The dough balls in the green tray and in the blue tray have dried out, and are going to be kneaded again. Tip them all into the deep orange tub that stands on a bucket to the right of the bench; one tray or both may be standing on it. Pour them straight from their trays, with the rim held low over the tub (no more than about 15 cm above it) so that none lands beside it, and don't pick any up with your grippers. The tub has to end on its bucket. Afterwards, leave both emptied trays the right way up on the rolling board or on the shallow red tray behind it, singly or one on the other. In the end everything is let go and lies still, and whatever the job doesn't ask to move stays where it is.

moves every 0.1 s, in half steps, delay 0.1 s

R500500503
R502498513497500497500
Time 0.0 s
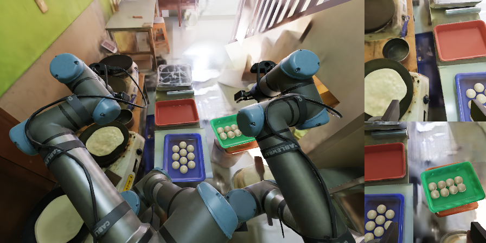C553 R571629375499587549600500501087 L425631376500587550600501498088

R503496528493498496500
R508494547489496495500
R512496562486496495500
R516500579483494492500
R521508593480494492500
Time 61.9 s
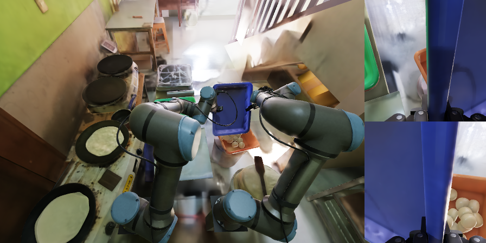C553 R613713437452583527583533545017 L554710430531588536594477475018

R474510478489500497490 L474510481487500499490
R480506483493500499490 L481508485491500497490
R481508485492500500490 L483506486491500497490
R480508483490500499490 L480508486491502497490
R474510478487500499490 L476510482487500499490
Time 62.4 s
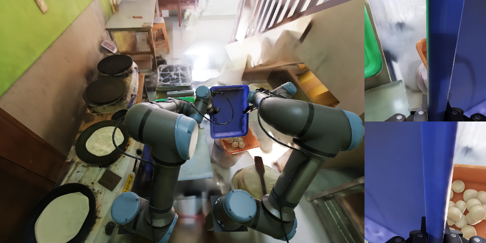C553 R609715433452585521583536543017 L549713426533590529593473476018

R474510478487502499490 L476510482489500500490
R476510476487502499490 L476510482487500499490
R474510478487502499490 L474510483489502497490
R474510478489500497490 L476512482489502497490
R480508483490500499490 L480508486493500499490
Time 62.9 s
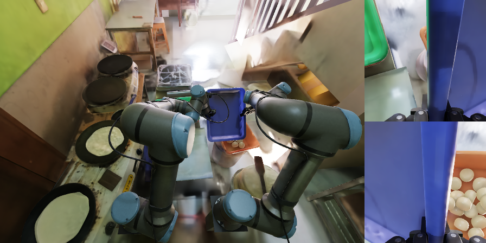C553 R603718428454588513584539538017 L543715422534592520593470478018

R481508482490500499490 L481508485490500499490
R478508482490500499490 L479508485490500499490
R476508479489500497490 L476510482487502499490
R474508478489500497490 L474510483489500497490
R474510478487502499490 L476510482489500497490
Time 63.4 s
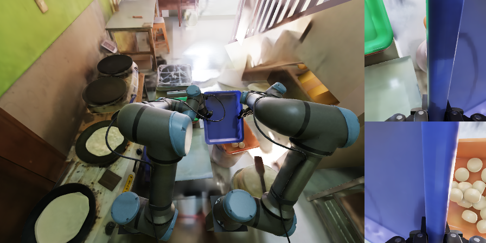C553 R599720424455589506585541535017 L539718419535593512593468480018

R474510478487502499490 L474510481489500497490
R474510478487502499490 L476510482487502499490
R481506482491500497490 L481508485490502499490
R483508483493500499490 L480508486490500499490
R480508481490500499490 L480510486491500497490
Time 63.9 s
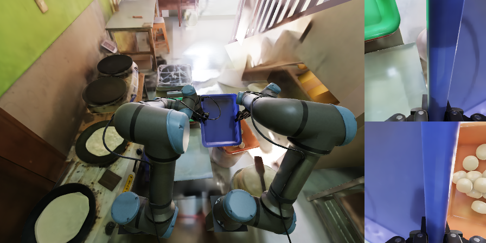C553 R594723420456590498585542530017 L534720415536593503592465483018

R474510478487500499490 L474512483489500497490
R474510478487500499490 L476510482490500499490
R474510478487500499490 L474510481487500499490
R474510478487502499490 L474510481487500499490
R474510478487502499490 L476512482487502499490
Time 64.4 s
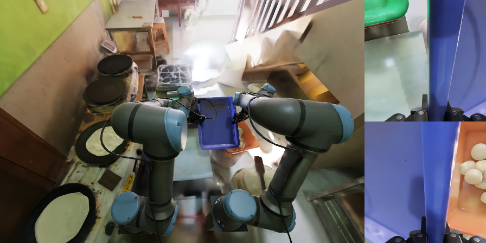C553 R588725415457590490586544526017 L528723411537593495592463486018

R483506483491500497490 L481508488493502499490
R483506483491500497490 L481510488491500497490
R480508481490500499490 L479512485490500499490
R476510476487502499490 L476512482487500499490
R476510476487500499490 L474514481487502499490
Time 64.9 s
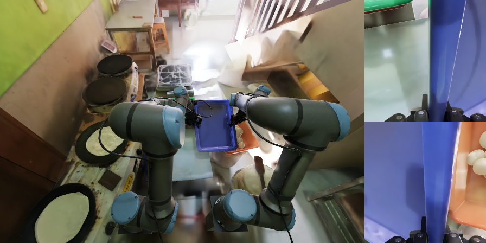C553 R584727411458589484586545522017 L524725407538592487591461488018

R474512478487500499490 L474516481487500499490
R476512479487500499490 L474516481487500499490
R476512476487502499490 L474516481487500499490
R481510482490502499490 L480512486490500499490
R481510482491500497490 L480512486491500497490
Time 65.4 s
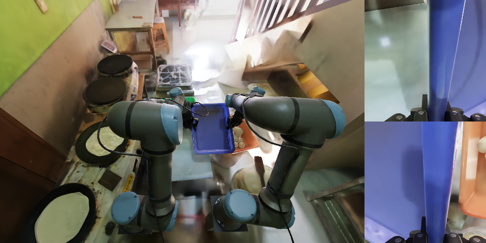C553 R578729407458587475587546517017 L518728403539590479591459491018

R480510483491500497490 L480512486491500497490
R477512478489500497490 L474514481489500497490
R477512478487500499490 L476514482489500500490
R476512476487500499490 L474514481489500500490
R474512478490500499490 L474516481490502499490
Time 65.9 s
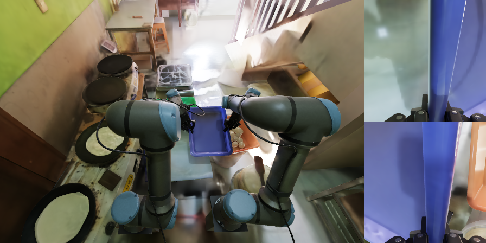C553 R573731403459586469588546513017 L513730400540587472590457494018

R474512478490502499490 L474516481489502497490
R481508482493500499490 L480512486491500497490
R480508483493500499490 L480512486493500499490
R478510482494500500490 L479512485494500500490
R476512479493502499490 L474514481494500500490
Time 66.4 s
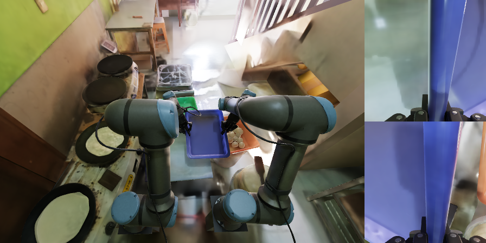C553 R569734399460584464588546510017 L509733396540585466590456496018

R476512479494500500490 L474514481494500500490
R476512479493500499490 L473514479494500500490
R476512479 L474514481494500500490
R476512479493502499490 L473514479493500499490
R478510482 L477512483
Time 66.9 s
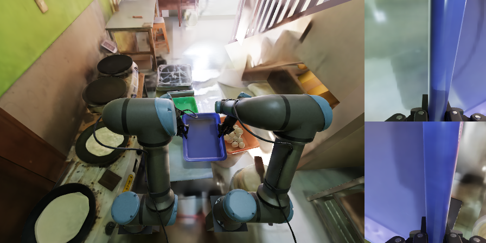C553 R563736395460583460588546507017 L503736392540583462590456498018

R477508483 L477512483
R478512482 L477514481497500500490
R476512482497500500490 L474514481
R476510482 L473512482
R474510481 L473512482497500500490
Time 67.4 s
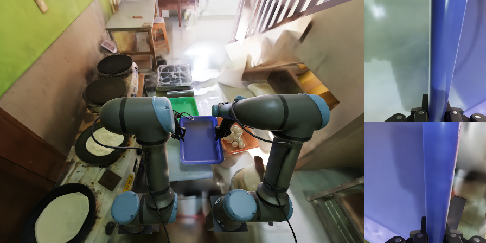C553 R558739391460582458589546506017 L498739388541582460589455499018

R474512481 L473512482
R477512481499500499490 L474512481
R478510482 L476512482
R476510482 L476510482497500500490
R476510482497500500490 L474510483
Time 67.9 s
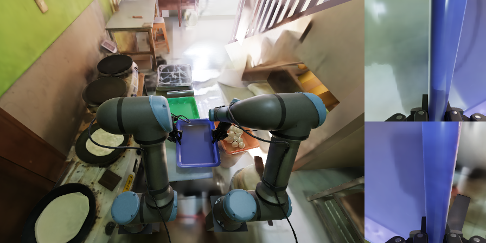C553 R553742386460581457589546505017 L493741384541581459589455499018

R474510481 L474512481
R477510481 L474514481
R476512479 L474514481
R476512482499500499490 L473512482497500500490
R476512482 L473512482
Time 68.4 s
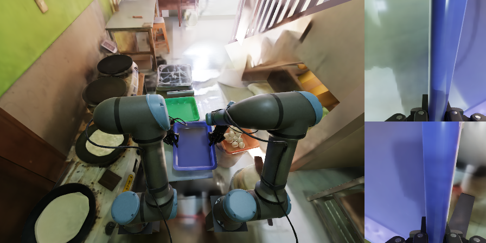C553 R547744382460581456589546504017 L487744380541581458589455500018

R477510483 L476510485
R478512479497500500490 L477514481
R477512481 L476512482
R474512481 L474514481497500500490
R476512482 L473512482
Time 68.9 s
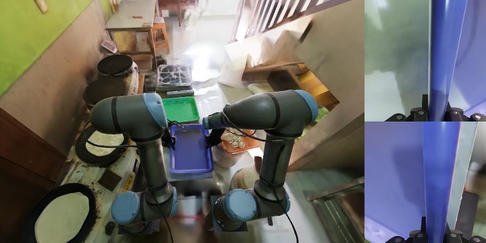C553 R542747378461580455589546504017 L482747376541580457589455500018

R477514481497500500490 L474514481
R476514479 L474514481
R476514479 L474514481497500500490
R481510485 L479510485
R483512486499500499490 L481514485
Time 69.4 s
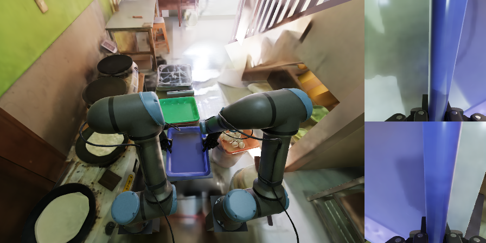C553 R536750374460579454589546503017 L476750373541579455589454501018

R484514485 L481516485
R483516483 L480518483
R484514485497500500490 L483516486
R484514488 L484514488497500500490
R487512488 L486514489
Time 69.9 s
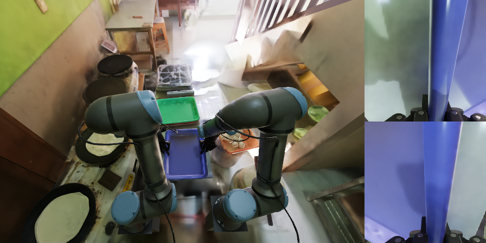C553 R532752372461579453589546503017 L473753370541579455589454501018

R490510490 L487510490
R494510494 L493512493
R496512496 L494512494
R499514496 L496514496
R497514497 L496514496
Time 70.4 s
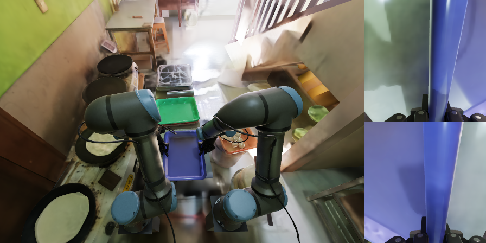C553 R530755370461579453589546502017 L471755368541579454589454502018

R499512496 L496514496
R499512496 L496512496
R499510496 L496510496
R499510499 L497508497
R500508497 L499508496
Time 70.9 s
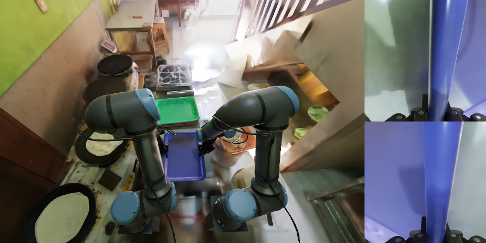C553 R530757370460579453589546502017 L470757368541579454589454502018

R501508499 L500508497
R501506499 L500508497
R501506499 L499508499
R500506500 L499506499
R500506500 L499506499
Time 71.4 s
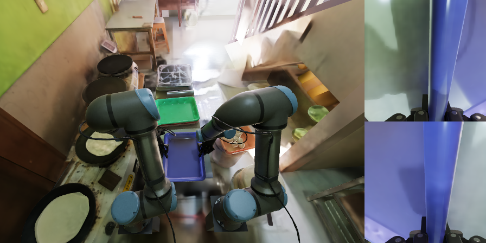C553 R530759370461579453589546502017 L470759368541579454589454502018

R501506499 L499506499
R501506499 L499508499
R501506499 L499506499
R500506500 L499506499
R500506500 L499506499
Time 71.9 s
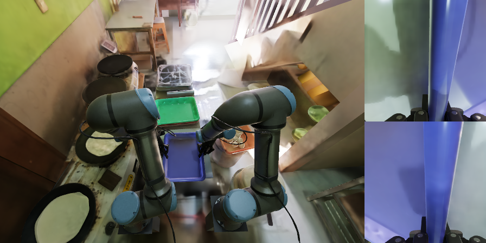C553 R530760370461579453589546502017 L470760368541579454589454502018

R501506499 L500508497
R501506499 L499506499
R501504499 L499504499
R501502499
hold
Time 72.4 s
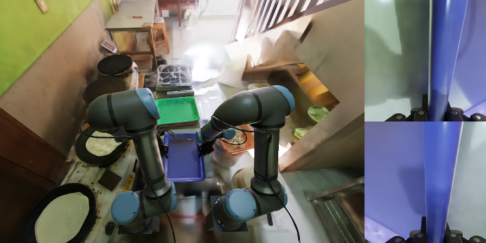C553 R530761370461579453589546502017 L470761368541579454589454502018

hold
R501500499499500499519 L499500499500500500519
R500500500499500499519 L500500500500500500519
R501500501499500499519 L500500500500500500519
R500500503500500500511 L500500500500500500511
hold
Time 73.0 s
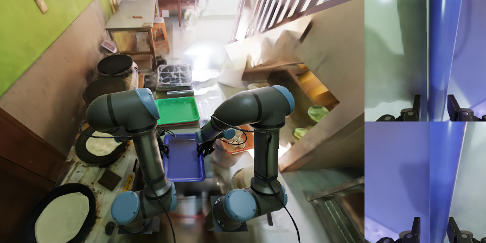C553 R530761370461579452589545502036 L470761368541579454589454502037

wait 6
R506490500 L494490500
R510480498 L490482499
R521456501 L477456500
R530440501 L469440501
R531422505 L468420505
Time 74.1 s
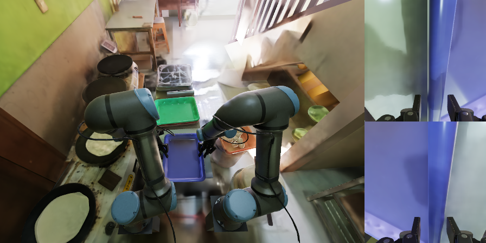C553 R532756369461579452589545502036 L468756367541578454589454502037

R526414508 L470416508
R512408514 L480408515
R503408517 L486408517
R496428516 L495428514
R497448511 L496448510
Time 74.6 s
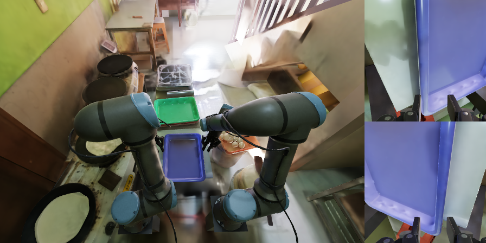C553 R536737372461579452589545502036 L463737370541578454589454502037

R500476506 L499476504
R500488503 L499488504
hold
hold
hold
